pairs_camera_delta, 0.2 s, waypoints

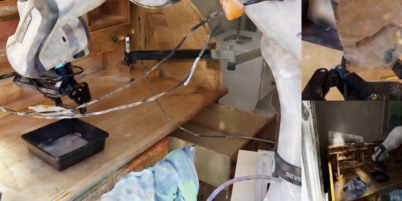R -221 26 1054, 13 76 64, -92 -14 36, 73. Camera 715, 0 -91 -40

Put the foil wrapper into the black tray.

position x=+22 y=+17 z=-34 rotation rx=+0.0 ry=+10.8 rz=+3.4 grip=-40
